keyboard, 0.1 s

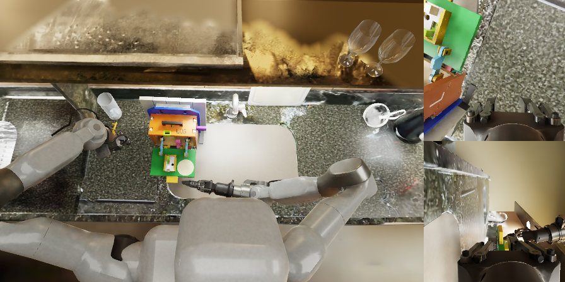R -91 1118 220, -98 -1 17, 0 -100 -1, 20. L -332 1094 362, 11 98 16, -90 17 -39, 43. Camera 1217, 1 94 33, 100 -1 0

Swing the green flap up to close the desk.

R> x1 L> a2 f1 w1 e1
